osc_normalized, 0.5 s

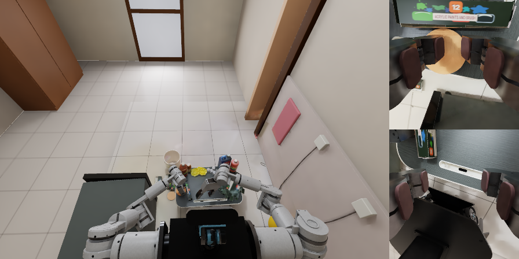R 416 -52 115, -7 26 -96, 23 -94 -27, 101. L 490 122 34, 4 -13 -99, -97 -23 -1, 39. Camera -86 66 1549, 65 -3 -76, -3 -100 2

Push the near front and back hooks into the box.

[-0.002, -0.023, 0.011, 0.000, 0.000, 0.000, -1.00, 0.000, 0.000, 0.000, 0.000, 0.000, 0.000, 0.24]
